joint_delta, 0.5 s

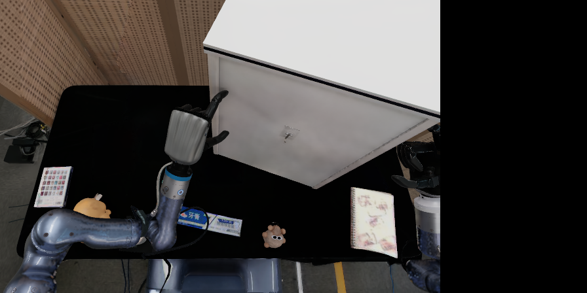R joints 18 -76 14 -57 -89 101 103, 372 -381 470, -2 84 55, 87 -26 42, 91, tips -12 81 134, -17 156 142, -21 85 84, -35 80 71, -51 87 61. L joints -70 -106 -17 -78 64 100 27, 481 -44 422, 62 -70 -35, 51 2 86, 89, tips -18 84 133, -12 158 137, 6 84 83, 22 84 71, 39 90 64. Camera 218 -34 886, 38 -1 -93, 0 -100 1

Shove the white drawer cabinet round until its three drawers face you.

R509499494476476521480504t500500500i500499500 L512517503502495496493506t500501500i500500500
